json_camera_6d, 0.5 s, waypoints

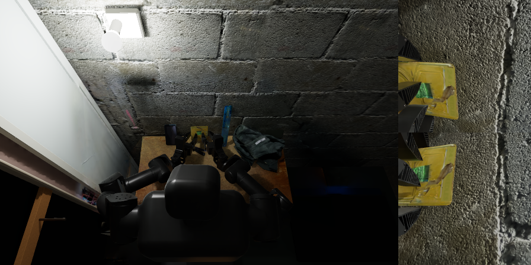R 43 11 1378, -35 -61 71, 94 -24 26, 30. L -38 16 1379, 35 -61 71, 94 23 -27, 29. Camera 1317, -1 -48 -88
{"right": {"position": [0.043, 0.011, 1.378], "rotation": [-0.017, -0.754, -0.657, 0.936, -0.243, 0.256], "gripper": 0.030}, "left": {"position": [-0.038, 0.016, 1.379], "rotation": [-0.002, -0.755, -0.656, 0.936, 0.229, -0.267], "gripper": 0.029}}

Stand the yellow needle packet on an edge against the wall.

{"right": {"position": [0.033, 0.010, 1.379], "rotation": [-0.003, -0.736, -0.677, 0.931, -0.250, 0.267], "gripper": 0.028}, "left": {"position": [-0.030, 0.016, 1.381], "rotation": [-0.002, -0.738, -0.675, 0.926, 0.253, -0.279], "gripper": 0.028}}
